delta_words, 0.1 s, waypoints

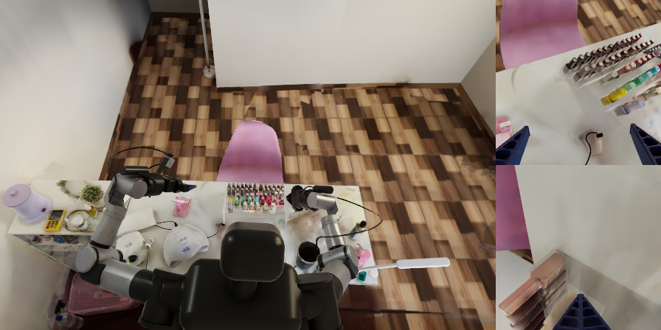R 203 1347 710, -37 78 50, 6 56 -83, 0. L -252 1094 643, 57 67 47, 81 -37 -46, 89. Camera 1392, 0 83 56, 100 0 0

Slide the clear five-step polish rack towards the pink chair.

R left 34 up 3 away 3 ccw 1 tipleft 1 L right 0 tipaway 0 open 1
